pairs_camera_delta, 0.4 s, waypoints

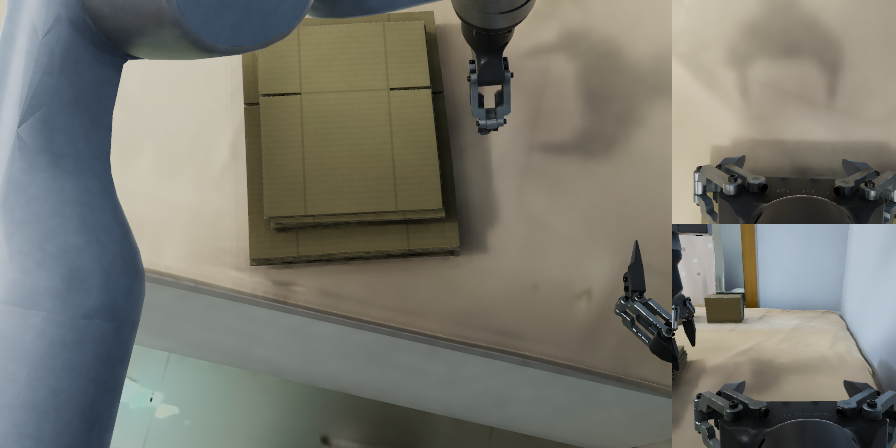R 331 20 855, 9 -83 55, 100 9 -4, 103. L 150 -142 963, 8 30 95, 5 95 -30, 103. Camera 929, 0 -30 -95

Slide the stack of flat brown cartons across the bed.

L: position x=-3 y=+9 z=+40 rotation rx=+0.3 ry=+0.8 rz=-1.1
